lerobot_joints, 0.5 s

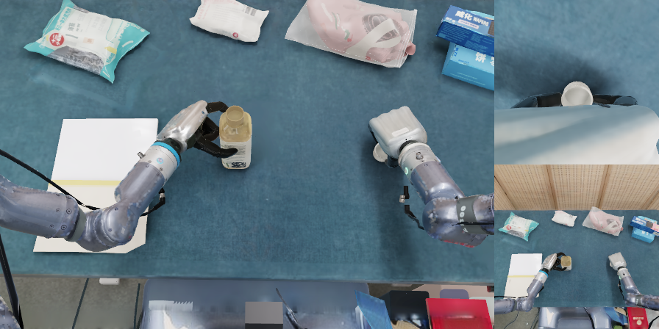R joints 54 -89 -3 -82 -31 56 -46, 448 -248 15, 0 1 -100, 93 38 0, 36, tips -9 93 119, -24 124 141, -30 75 97, -42 82 78, -56 78 66. L joints -49 -96 -11 -88 43 58 0, 427 62 94, 5 -91 -42, 100 5 1, 55, tips 6 86 127, 21 133 142, 26 80 93, 40 85 77, 55 82 65. Camera 22 16 845, 42 2 -91, 4 -100 0
{"right_j1.pos": 54.4, "right_j2.pos": -88.9, "right_j3.pos": -3.1, "right_j4.pos": -81.8, "right_j5.pos": -30.7, "right_j6.pos": 55.6, "right_j7.pos": -45.6, "right_grip.pos": 34, "right_thumb_x.pos": -9.2, "right_thumb_y.pos": 93.0, "right_thumb_z.pos": 118.7, "right_index_x.pos": -24.0, "right_index_y.pos": 124.4, "right_index_z.pos": 141.2, "right_middle_x.pos": -29.7, "right_middle_y.pos": 75.1, "right_middle_z.pos": 97.4, "right_ring_x.pos": -41.8, "right_ring_y.pos": 81.9, "right_ring_z.pos": 77.7, "right_little_x.pos": -56.4, "right_little_y.pos": 78.0, "right_little_z.pos": 66.2, "left_j1.pos": -49.4, "left_j2.pos": -96.4, "left_j3.pos": -10.7, "left_j4.pos": -87.9, "left_j5.pos": 42.5, "left_j6.pos": 57.8, "left_j7.pos": 0.2, "left_grip.pos": 54, "left_thumb_x.pos": 5.6, "left_thumb_y.pos": 85.8, "left_thumb_z.pos": 127.2, "left_index_x.pos": 21.1, "left_index_y.pos": 133.4, "left_index_z.pos": 141.8, "left_middle_x.pos": 26.5, "left_middle_y.pos": 79.7, "left_middle_z.pos": 92.6, "left_ring_x.pos": 40.2, "left_ring_y.pos": 85.1, "left_ring_z.pos": 76.5, "left_little_x.pos": 55.0, "left_little_y.pos": 81.8, "left_little_z.pos": 64.6}

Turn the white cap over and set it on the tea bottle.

{"right_j1.pos": 54.7, "right_j2.pos": -86.7, "right_j3.pos": -2.8, "right_j4.pos": -84.0, "right_j5.pos": -30.3, "right_j6.pos": 55.0, "right_j7.pos": -44.8, "right_grip.pos": 0, "right_thumb_x.pos": -9.3, "right_thumb_y.pos": 92.8, "right_thumb_z.pos": 119.1, "right_index_x.pos": -24.0, "right_index_y.pos": 124.1, "right_index_z.pos": 141.2, "right_middle_x.pos": -29.6, "right_middle_y.pos": 75.1, "right_middle_z.pos": 97.4, "right_ring_x.pos": -41.8, "right_ring_y.pos": 81.9, "right_ring_z.pos": 77.6, "right_little_x.pos": -56.4, "right_little_y.pos": 78.0, "right_little_z.pos": 66.2, "left_j1.pos": -49.2, "left_j2.pos": -96.8, "left_j3.pos": -10.5, "left_j4.pos": -87.1, "left_j5.pos": 43.2, "left_j6.pos": 57.6, "left_j7.pos": -0.3, "left_grip.pos": 18, "left_thumb_x.pos": 5.7, "left_thumb_y.pos": 85.4, "left_thumb_z.pos": 127.6, "left_index_x.pos": 21.1, "left_index_y.pos": 133.4, "left_index_z.pos": 141.8, "left_middle_x.pos": 26.5, "left_middle_y.pos": 79.7, "left_middle_z.pos": 92.6, "left_ring_x.pos": 40.2, "left_ring_y.pos": 85.1, "left_ring_z.pos": 76.5, "left_little_x.pos": 55.0, "left_little_y.pos": 81.8, "left_little_z.pos": 64.6}
